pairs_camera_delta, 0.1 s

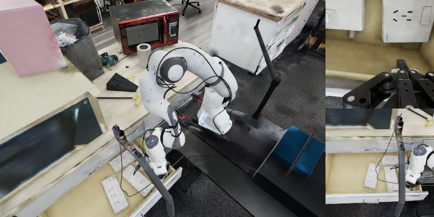R 12 407 1153, 18 73 66, 59 -62 53, 0. Camera 921, 0 -65 -76

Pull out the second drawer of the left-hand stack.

position x=+19 y=+18 z=-13 rotation rx=-1.1 ry=+0.2 rz=-0.3 grip=-1
